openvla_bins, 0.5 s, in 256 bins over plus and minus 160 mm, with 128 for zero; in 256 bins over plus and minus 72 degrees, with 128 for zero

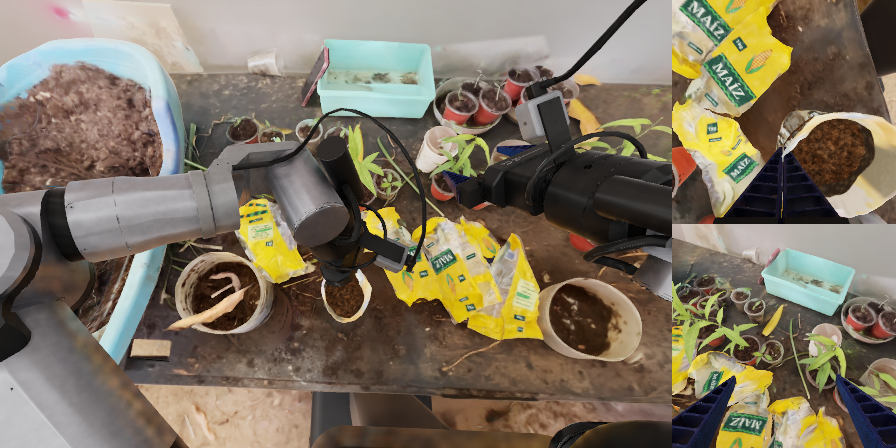R 223 -101 470, -32 -44 84, 91 -40 13, 103. L 42 88 577, 33 48 81, -37 86 -35, 3. Camera 732, 0 -33 -94

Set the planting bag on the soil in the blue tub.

128 128 128 128 128 128 255 103 80 41 127 114 88 0
